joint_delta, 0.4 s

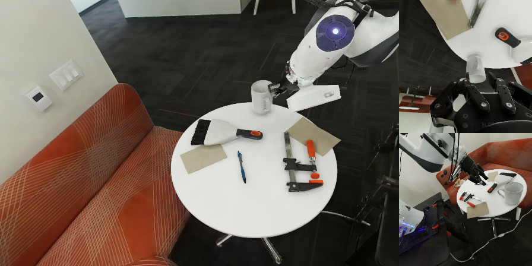R joints -7 18 -1 -135 -93 159 125, 540 -92 191, 37 -42 -83, 73 69 -2, 49. Camera 364 535 703, 49 -50 -72, -83 -53 -19

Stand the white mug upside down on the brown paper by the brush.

R525604500584410447645501
